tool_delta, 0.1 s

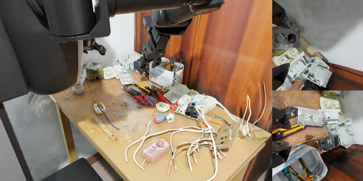R 59 471 953, -12 84 53, 96 -4 28, 39. L -209 457 1077, 17 70 70, 97 0 -24, 82. Camera 595, 0 53 85, 100 0 0

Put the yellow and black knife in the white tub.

R493490509510496486501 L500500500500500500499
